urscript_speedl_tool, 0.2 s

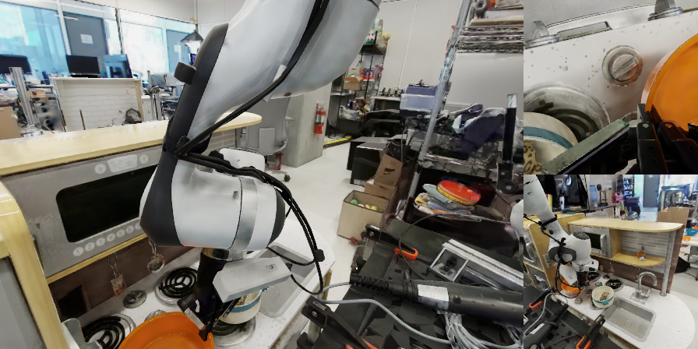R -88 450 335, -18 96 -20, -72 -27 -64, 3. Camera 604, 1 37 93, 100 -4 0

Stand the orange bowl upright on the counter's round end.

speedl(in_tool([0.001, 0.016, -0.039, -0.01, 0.01, 0.00]), a=5)
rq_move(254)
